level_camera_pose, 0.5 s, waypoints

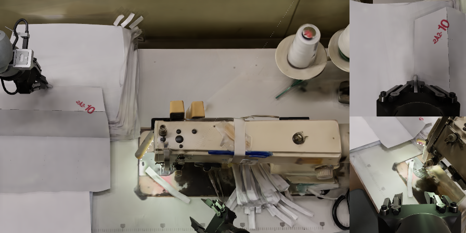R 55 1221 200, -40 76 51, 53 -26 81, 50. L -336 1256 529, 22 97 14, -3 15 -99, 8. Camera 1335, 0 94 33, 100 0 0
R514805300460576551553474581050 L416814382522597514497515401008

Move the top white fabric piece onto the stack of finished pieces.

L416803382522597514497515401000
